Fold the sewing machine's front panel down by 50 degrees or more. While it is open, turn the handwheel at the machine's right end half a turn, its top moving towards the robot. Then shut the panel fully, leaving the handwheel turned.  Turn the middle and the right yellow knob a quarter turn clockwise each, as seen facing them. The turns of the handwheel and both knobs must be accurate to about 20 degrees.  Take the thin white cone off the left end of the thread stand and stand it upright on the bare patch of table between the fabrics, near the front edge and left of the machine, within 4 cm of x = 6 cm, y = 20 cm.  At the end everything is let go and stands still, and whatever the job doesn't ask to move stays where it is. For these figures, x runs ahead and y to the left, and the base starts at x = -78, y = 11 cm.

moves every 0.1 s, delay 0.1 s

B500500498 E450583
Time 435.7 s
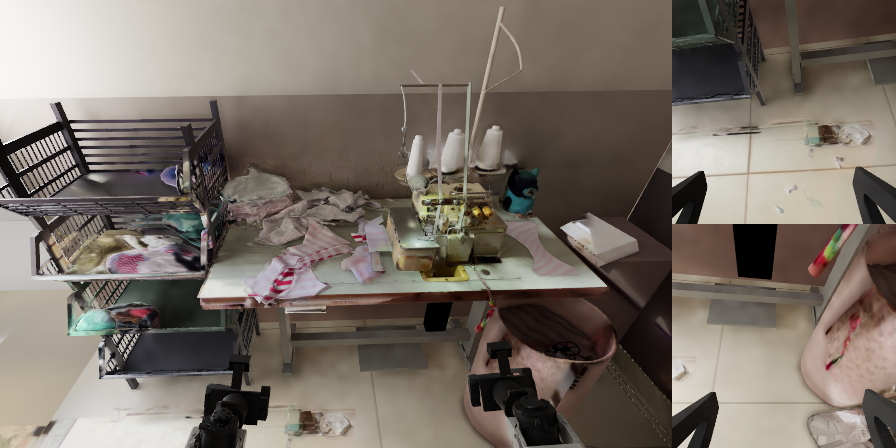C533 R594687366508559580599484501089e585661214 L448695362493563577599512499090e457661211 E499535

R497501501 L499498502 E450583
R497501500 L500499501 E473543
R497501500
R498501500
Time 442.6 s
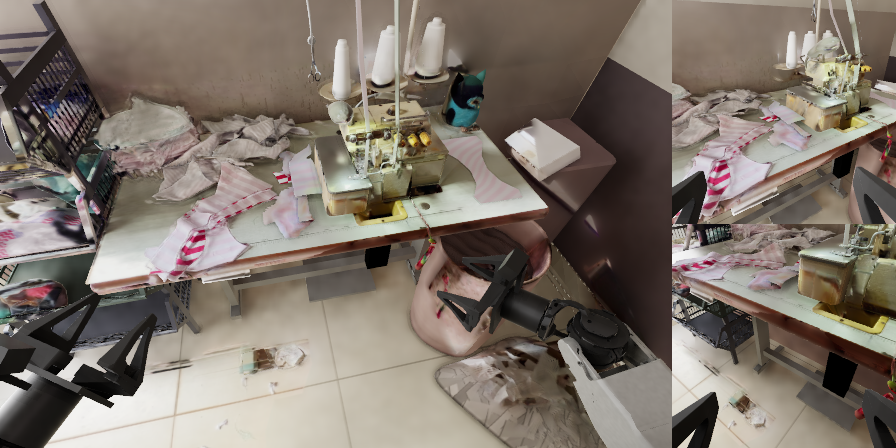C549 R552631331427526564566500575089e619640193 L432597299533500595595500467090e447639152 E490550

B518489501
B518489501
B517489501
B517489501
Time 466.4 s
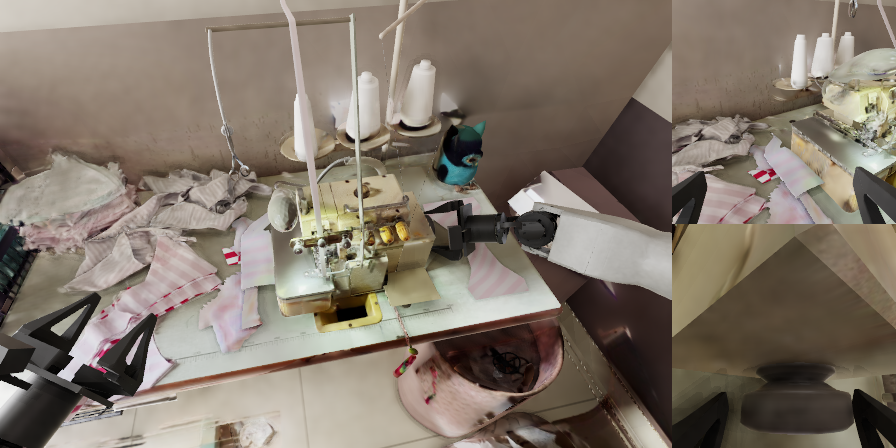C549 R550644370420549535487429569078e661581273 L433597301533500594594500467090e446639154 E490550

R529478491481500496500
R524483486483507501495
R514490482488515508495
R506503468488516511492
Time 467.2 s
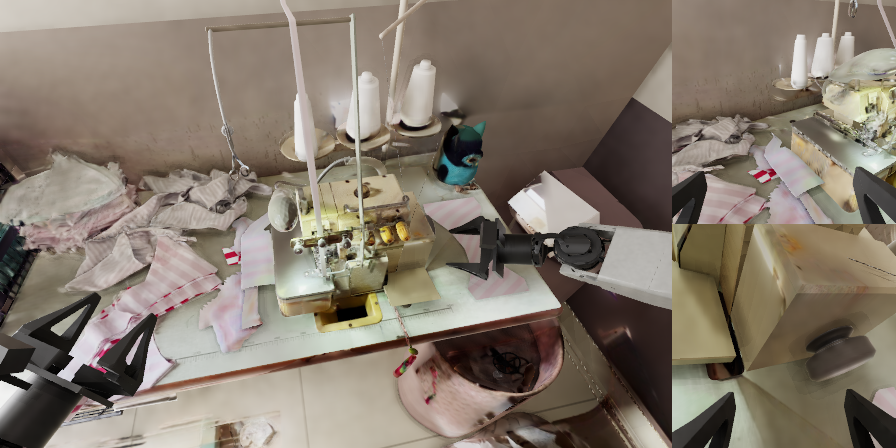C549 R559639354421547539522462590066e671571259 L433597301533500594594500467090e446639154 E490550

R506507466488516510500
R505508465488517510492
R504507464487517511495
R503506464488516512492
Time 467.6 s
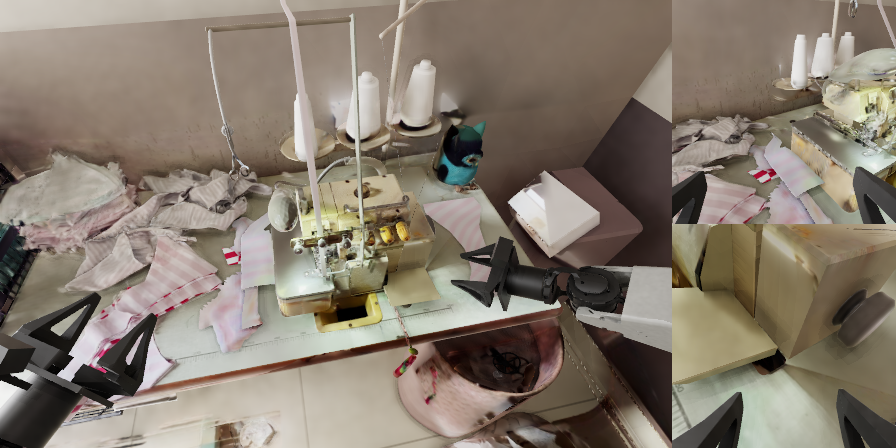C549 R561642342425543551548483586056e675566252 L433597301533500594594500467090e446639154 E490550

R504505466488516511495
R500512461494516508485
R494516457501516505489
R481518458500513503494
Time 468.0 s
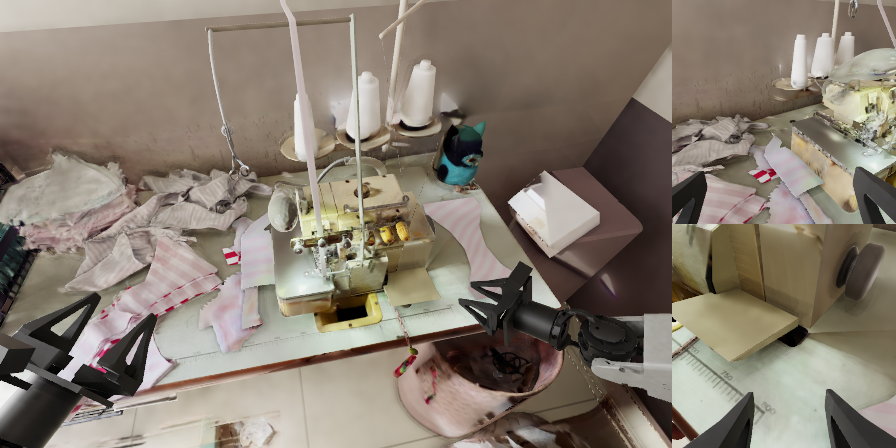C549 R563645329435539565570498571040e676564247 L433597301533500594594500467090e446639154 E490550

R469514463498511502500
R462505481500505502500
R460502492
R467502506e487533509
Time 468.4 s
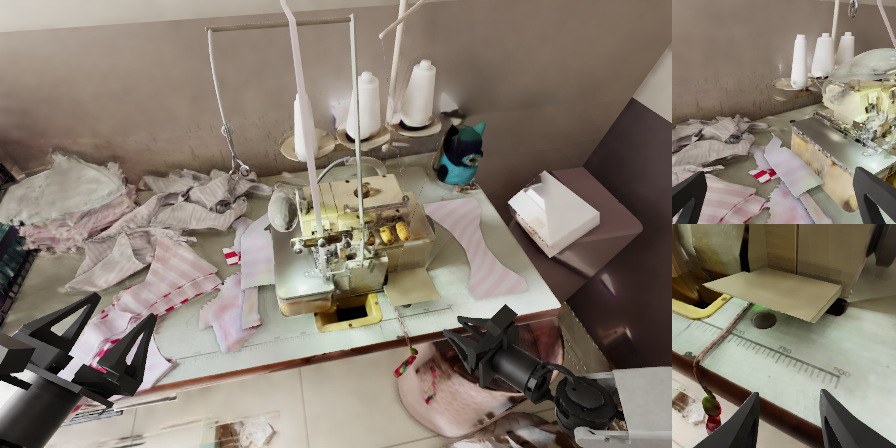C549 R553650317443538572579500562037e674573249 L433597301533500594594500467090e446639154 E490550

R473500516e487530509
R480501521e488524509
R485504519
R491492516
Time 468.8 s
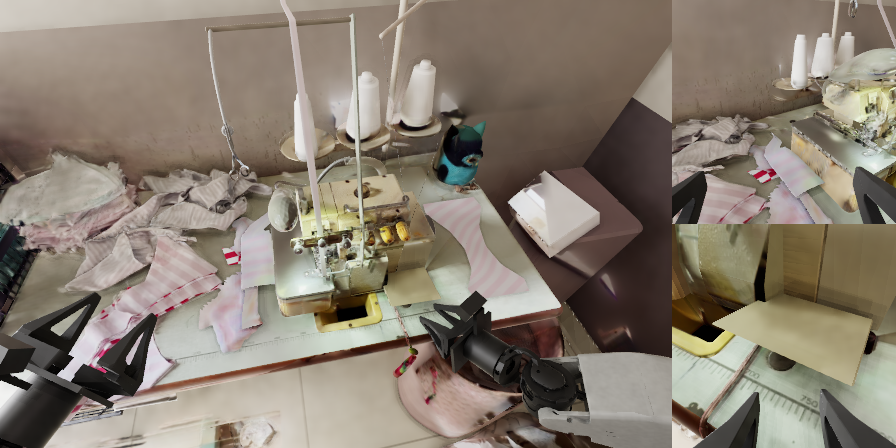C549 R544650323442537572578500563037e669583253 L433597301533500594594500467090e446639154 E490550

R496479516
R498472517503500501500
R498470516504500502500
R497471521506501504500
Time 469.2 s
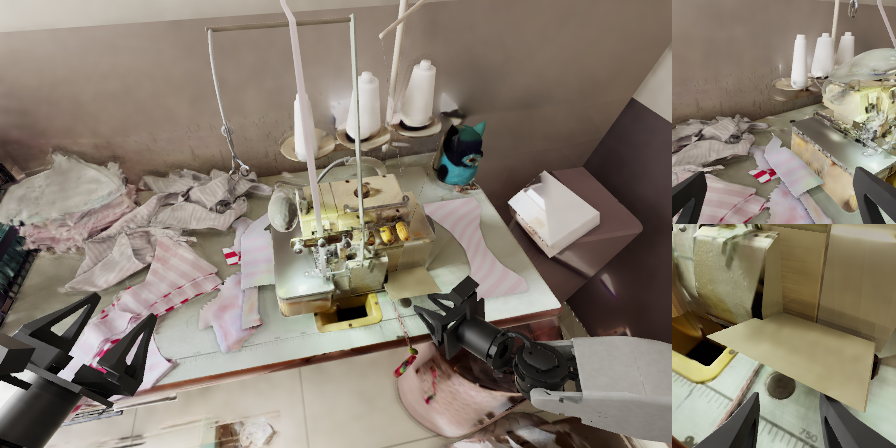C549 R542644328442538572578501563037e668583255 L433597301533500594594500467090e446639154 E490550

R497472525507500505500
R496478527507500505500
R497483529507501505500
R496491524506501504500
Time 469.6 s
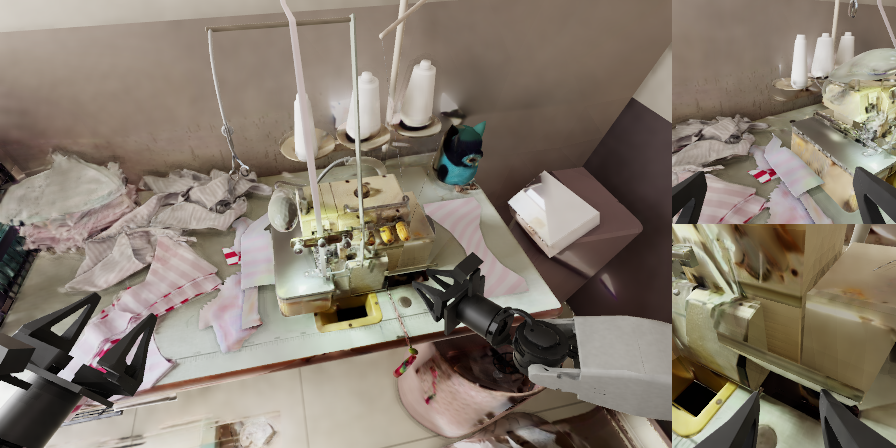C549 R541636337440528574578501563037e668583257 L433597301533500594594500467090e446639154 E490550

R496497518505500504500
R497499513503500502500
R498499509
R499497507
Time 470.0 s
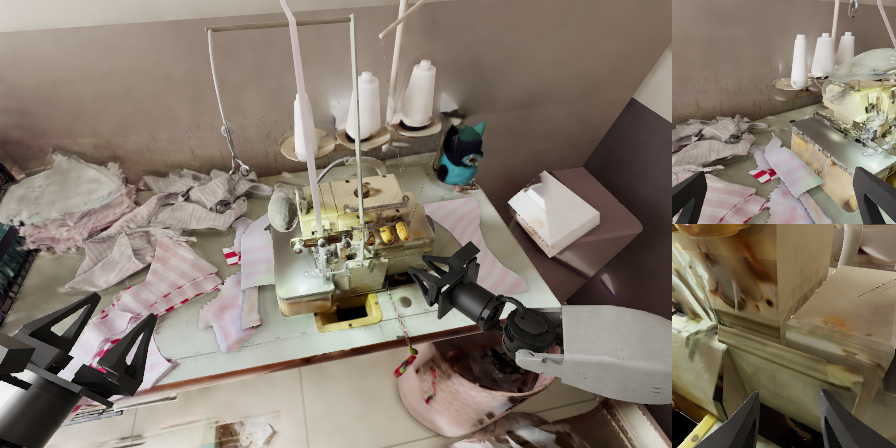C549 R539635343439522576578501562037e666585259 L433597301533500594594500467090e446639154 E490550

R499497506
R499497506
R499498507e498505499
R499498505e498505499
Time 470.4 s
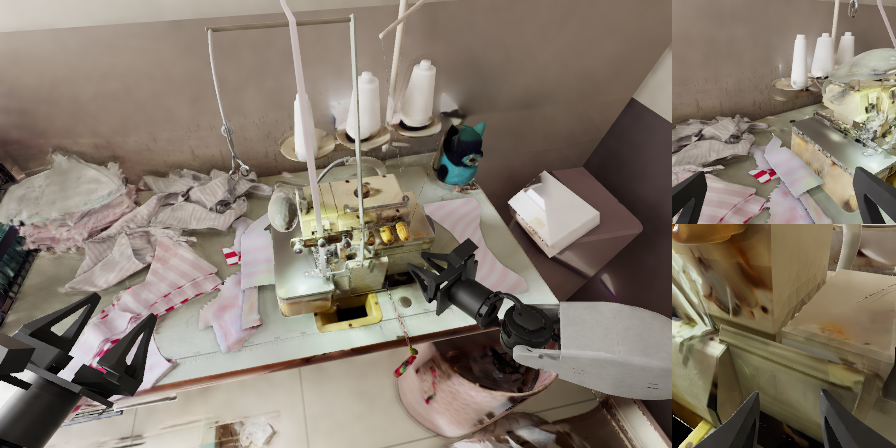C549 R539634345439522576578500563037e665586260 L433597301533500594594500467090e446639154 E490550

hold
hold
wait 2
R501494496502505501500
R501489490504510502500
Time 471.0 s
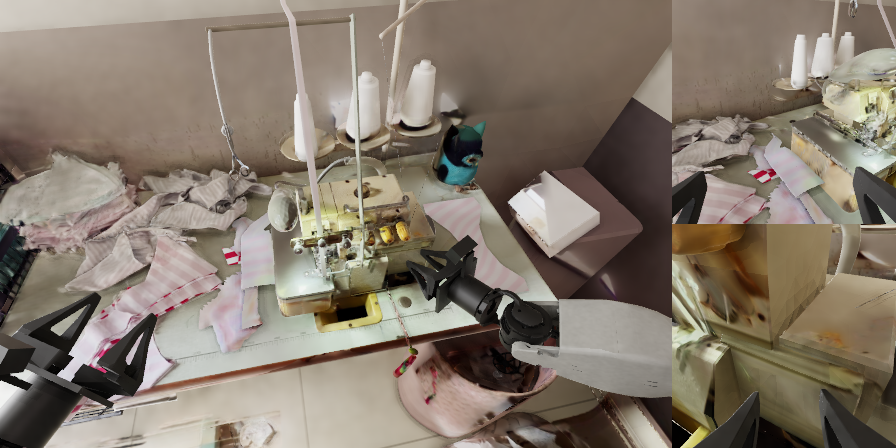C549 R539634345440521577579500562037e665587260 L433597301533500594594500467090e446639154 E490550

R501482482506515504500
R496480474506516505500
R491475472507516505496
R487473473507516504500
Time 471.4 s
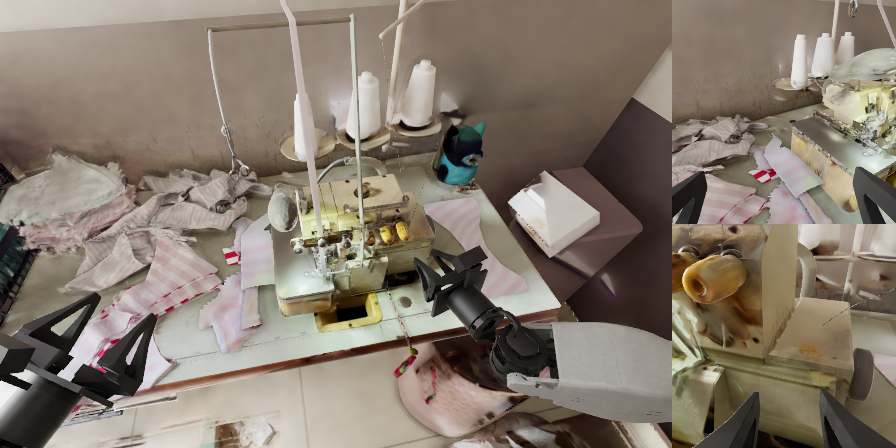C549 R542626341459511591591497541036e663592258 L433597301533500594594500467090e446639154 E490550

R477464475507516501500e454594441
R472455474508520499500e420627409
R479465475509518486500e426615412
R486470477511517474500e433600418
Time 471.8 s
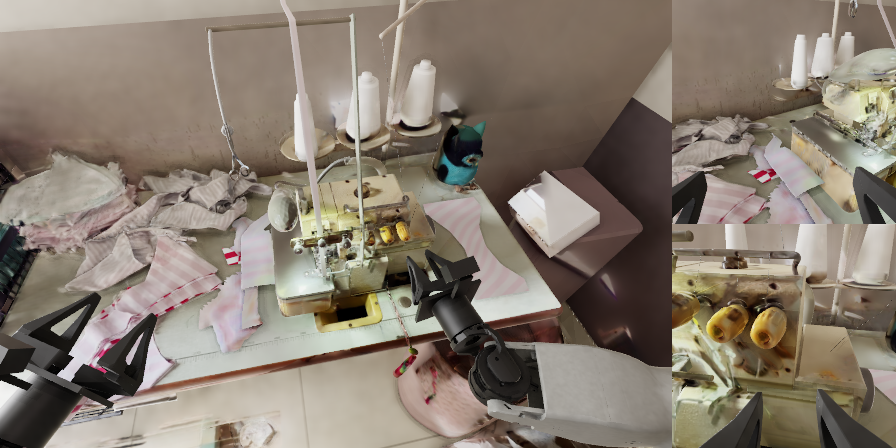C549 R535619336467504594594496533033e657605255 L433597301533500594594500467090e446639154 E490550

R496475483515516456500e445579432
R504481488517515440500e459558449
R508488494515514439500e468541463
R511492500513512444500e478527479
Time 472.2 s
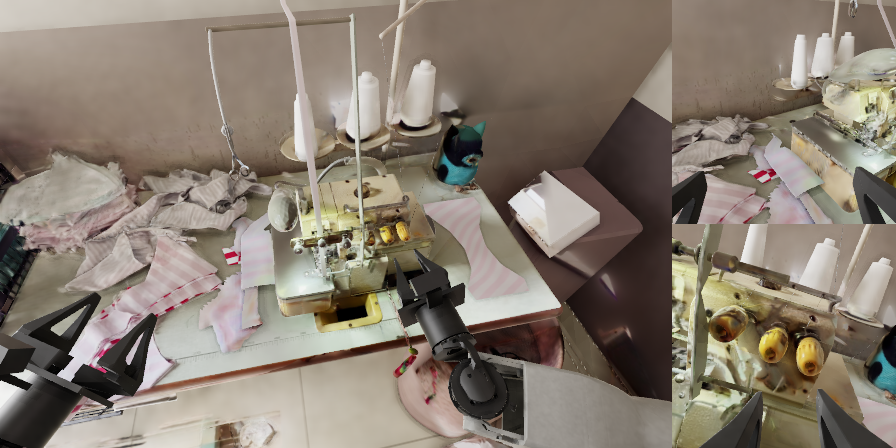C549 R529613332472500596590464526033e647620245 L433597301533500594594500467090e446639154 E490550

R511494507509510460500e481520485
R508496511505507477500e483517489
R502499509501503495500
R497504505
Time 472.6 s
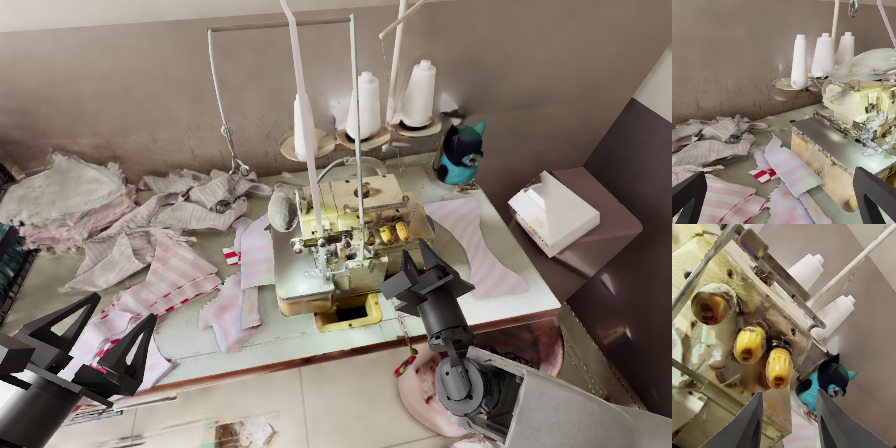C549 R532610335482499598569428512033e641627240 L433597301533500594594500467090e446639154 E490550

R498501503
Re496504495
Re497504495
hold
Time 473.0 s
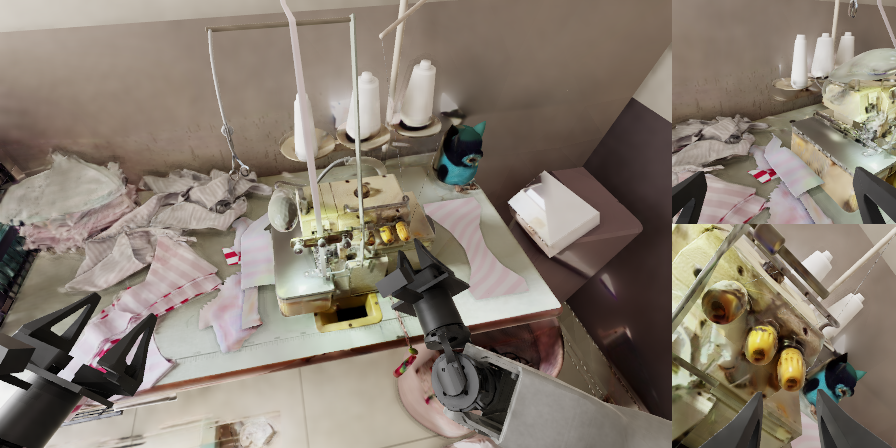C549 R532611336481501598569429513033e640629240 L433597301533500594594500467090e446639154 E490550

hold
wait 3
R500500504
R499501508
R498501510
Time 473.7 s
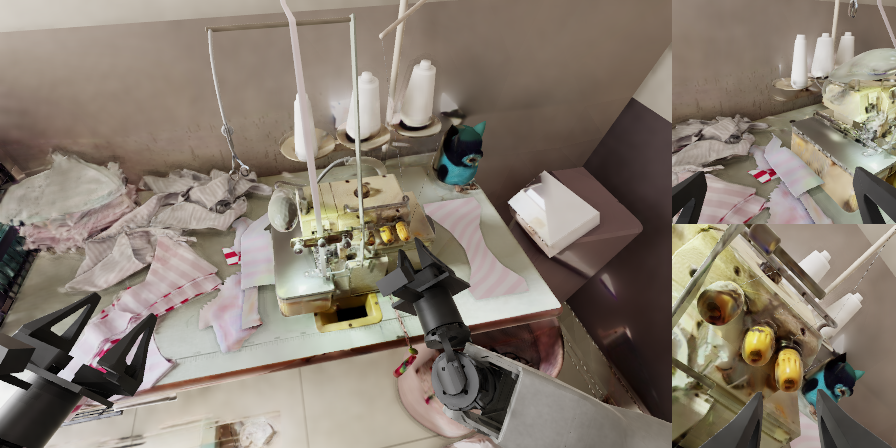C549 R532612336481501598569429513033e639629239 L433597301533500594594500467090e446639154 E490550

R497499510e489509497
R497498509e488510495
R499500508
R498503503499500500480
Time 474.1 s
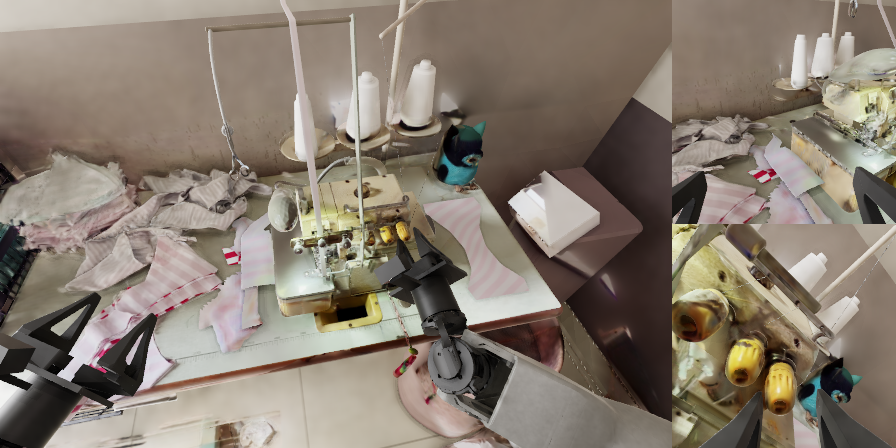C549 R531610341482499598569428512033e636631239 L433597301533500594594500467090e446639154 E490550

R499501502500500500480
R500500500500500500490
R500500501500500500495
R500500501500500500495
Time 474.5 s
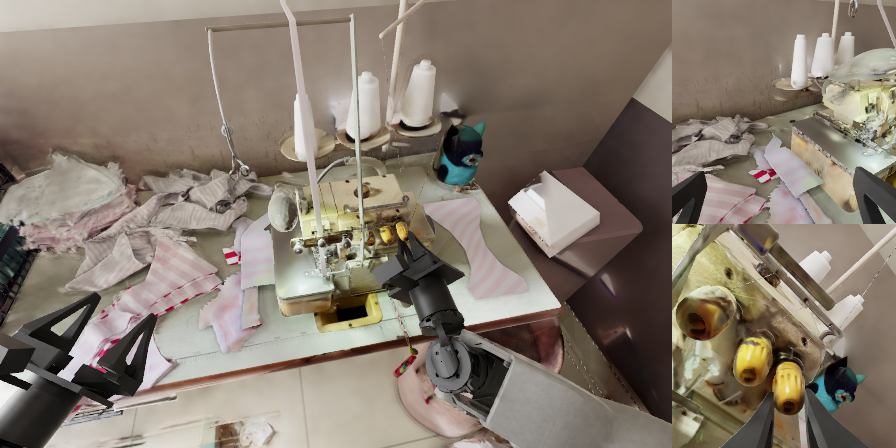C549 R531611341482500598569429513019e634633237 L433597301533500594594500467090e446639154 E490550

R500500501500500500494
R500500501496500519504
R500500500493500539500
R499500500490500553500e447536438
R499501499489501556500e437534435
R499502499488501562500e430531434
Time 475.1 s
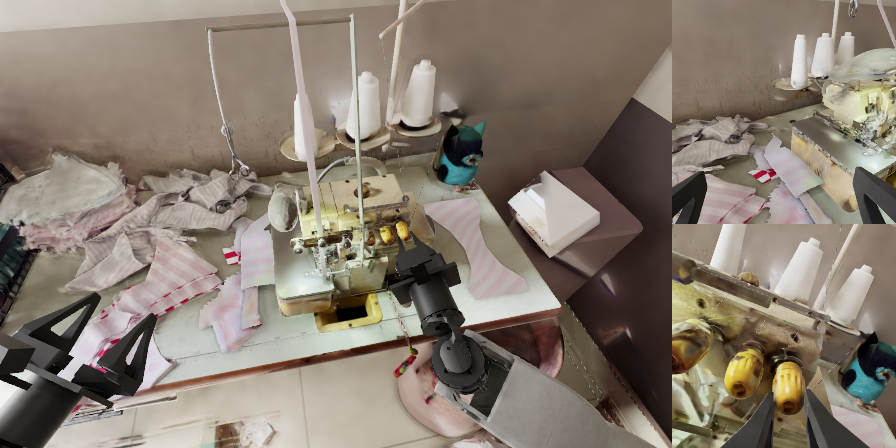C549 R531611341481500598592466518019e626639226 L433597301533500594594500467090e446639154 E490550

R499501499488501565500e427526438
R500501500490501554500e439519450
R500500500490501557500e437515452
R500500500490501556500e436511455
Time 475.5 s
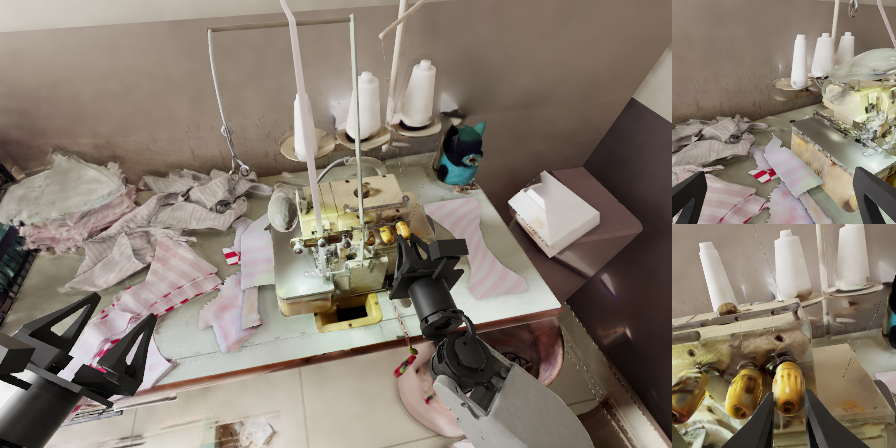C549 R530611341481500598595524518019e609646210 L433597301533500594594500467090e446639155 E490550

R501500500492501542500e450507467
R501501500495501530500e463504476
R501500500497501518500
R500501500498500508514
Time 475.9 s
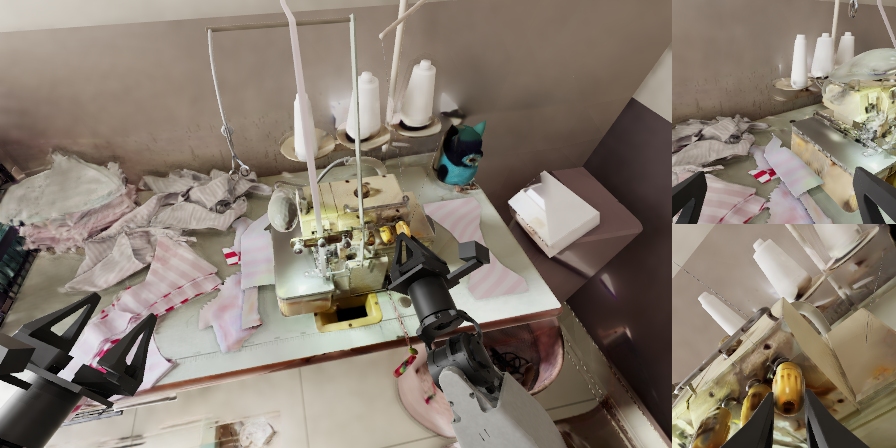C549 R530611341481500598572568514019e593649200 L433597301533500594594500467090e446639155 E490550

R501500500499500503508
R501500500500500500505
hold
hold
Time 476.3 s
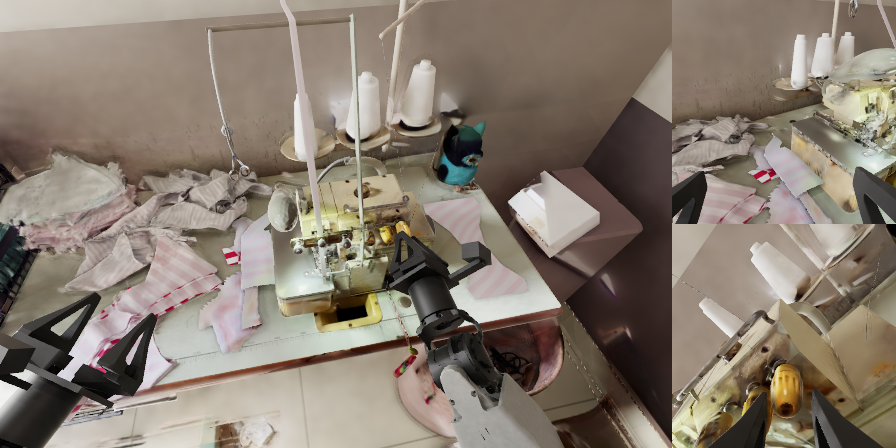C549 R530611341481500598569571513027e591649198 L433597301533500594594500467090e446639155 E490550

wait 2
R502499491
R503500482
R499501478501500492506
R494501480503500484506
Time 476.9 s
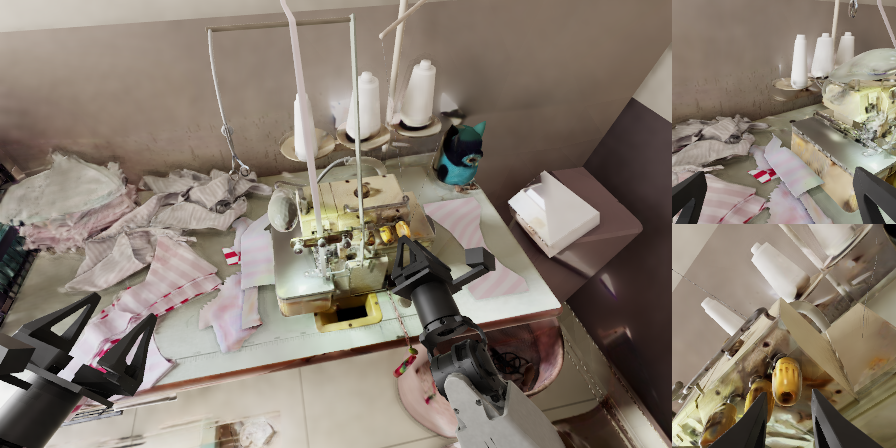C549 R531611337482500598570570513028e593648196 L433597301533500594594500467090e446639155 E490550

R483501485505500469500
R478500489508500456500e523500523
R484498494510499448500
R497498499511499444500
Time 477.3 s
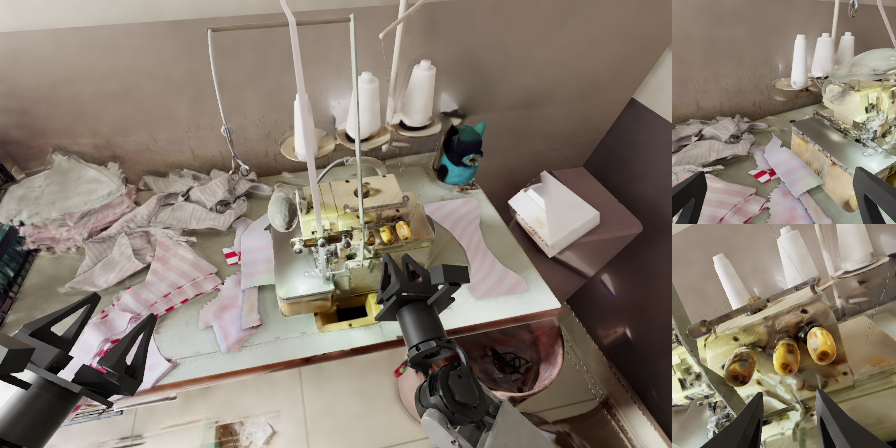C549 R524612330481501598594528518032e601647199 L433597301533500594594500467090e446639155 E490550

R504499502511500440500
R503498503512500437500
R501497506512500443500
R503496511512500449500e540481559
